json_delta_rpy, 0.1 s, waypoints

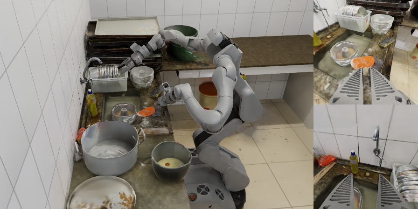R 592 -313 272, 82 23 -53, 27 -96 0, 70. L 357 -55 142, 32 -67 -67, -91 -42 -1, 19. Camera 517 1574 1254, -8 -82 -56, -100 10 0

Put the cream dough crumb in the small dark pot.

{"right": {"position": {"x": -0.1, "y": 0.0, "z": -0.3}, "rotation": {"roll": 0.3, "pitch": -0.1, "yaw": -0.2}, "grip": 0.59}, "left": {"position": {"x": -6.0, "y": 82.7, "z": 10.6}, "rotation": {"roll": 0.6, "pitch": 0.8, "yaw": 6.4}, "grip": 0.12}}
